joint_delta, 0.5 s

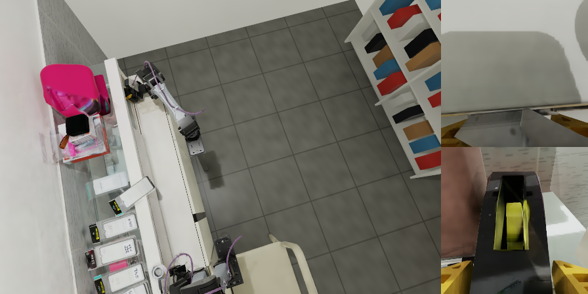R joints -68 167 79 60 -56 -21, 309 -723 61, 95 -16 -26, -18 -98 -3, 58. L joints 4 100 7 48 7 5, 278 311 158, 70 -7 -71, -7 -100 3, 44. Camera -32 80 1418, -7 -23 -97, -96 29 0

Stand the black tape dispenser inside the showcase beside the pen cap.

R566547634456599554459 L494484500490471492496
